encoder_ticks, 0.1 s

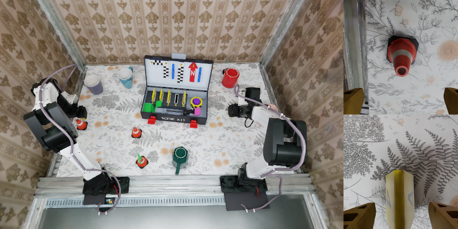R joints -9 89 45 -14 -4 -7, 357 -331 51, 53 1 -85, 4 -100 1, 51. L joints 28 107 85 -68 0 23, 295 482 95, -1 -1 -100, 14 -99 1, 77. Camera -159 8 901, 51 0 -86, -1 -100 -1
1949,3056,2555,1889,1997,1966,51,2366,3263,3018,1271,2050,2312,77

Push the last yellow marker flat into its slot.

1950,3056,2555,1889,1997,1966,51,2366,3263,3018,1271,2050,2312,77
